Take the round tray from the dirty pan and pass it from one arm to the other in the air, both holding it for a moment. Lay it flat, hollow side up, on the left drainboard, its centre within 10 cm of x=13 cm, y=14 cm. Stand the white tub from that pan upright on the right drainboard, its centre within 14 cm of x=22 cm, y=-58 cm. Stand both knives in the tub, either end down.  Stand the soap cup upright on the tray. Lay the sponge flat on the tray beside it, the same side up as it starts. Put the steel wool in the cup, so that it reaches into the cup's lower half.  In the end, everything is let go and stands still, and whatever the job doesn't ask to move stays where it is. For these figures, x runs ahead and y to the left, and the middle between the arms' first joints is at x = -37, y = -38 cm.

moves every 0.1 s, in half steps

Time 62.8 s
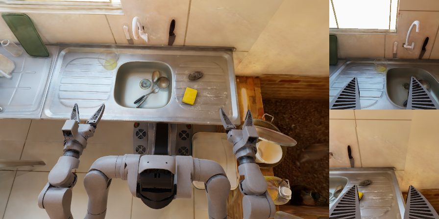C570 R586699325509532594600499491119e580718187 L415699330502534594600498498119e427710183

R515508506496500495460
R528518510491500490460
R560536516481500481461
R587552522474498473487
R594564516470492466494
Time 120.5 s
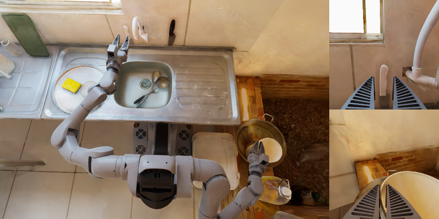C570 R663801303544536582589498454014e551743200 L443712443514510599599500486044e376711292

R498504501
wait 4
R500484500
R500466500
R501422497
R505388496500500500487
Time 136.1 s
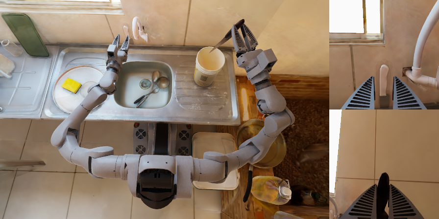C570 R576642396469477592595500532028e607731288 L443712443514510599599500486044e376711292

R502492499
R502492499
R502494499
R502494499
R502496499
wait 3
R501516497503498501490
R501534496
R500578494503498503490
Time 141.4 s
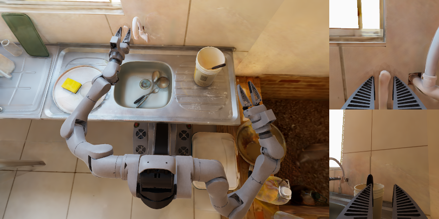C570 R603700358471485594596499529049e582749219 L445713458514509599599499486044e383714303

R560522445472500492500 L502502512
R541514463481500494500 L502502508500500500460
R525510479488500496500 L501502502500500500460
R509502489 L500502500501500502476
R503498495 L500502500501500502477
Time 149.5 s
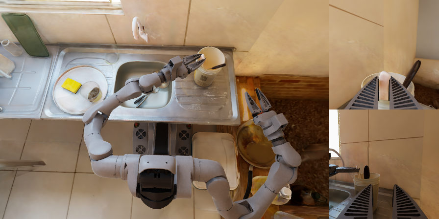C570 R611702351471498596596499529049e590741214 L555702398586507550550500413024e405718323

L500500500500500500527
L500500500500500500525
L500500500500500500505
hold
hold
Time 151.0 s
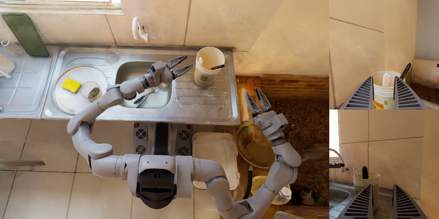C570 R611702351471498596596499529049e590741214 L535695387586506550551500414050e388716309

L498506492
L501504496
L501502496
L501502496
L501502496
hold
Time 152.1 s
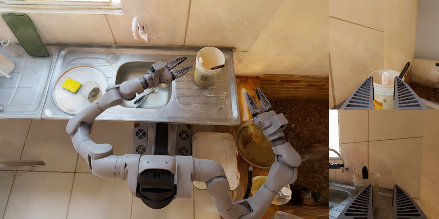C570 R611702351471498596596499529049e590741214 L534696386586507550550500413050e387716308

hold
hold
hold
hold
hold
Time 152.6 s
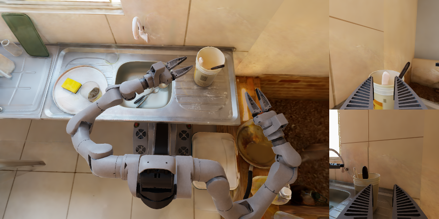C570 R611702351471498596596499529049e590741214 L534696386586507550550500413050e387716308

hold
hold
hold
hold
hold
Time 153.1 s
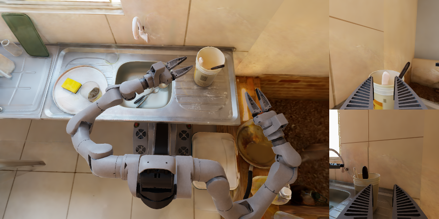C570 R611702351471498596596499529049e590741214 L534696386586507550550500413050e387716308

done
